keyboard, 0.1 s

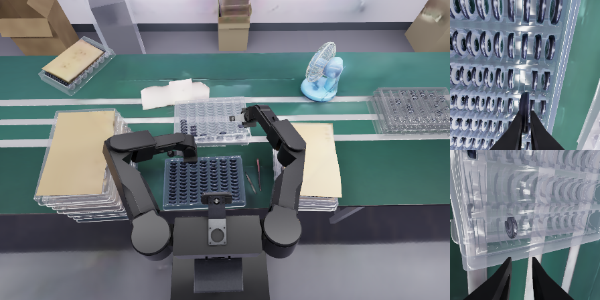R 123 1215 804, -18 91 38, -12 -40 91, 20. L -157 1235 573, -3 100 -3, -12 3 99, 8. Camera 1360, 1 89 46, 100 -1 0

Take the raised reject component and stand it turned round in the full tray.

R> a1 f2 w2 e1 L> d1 f4 s3 x6
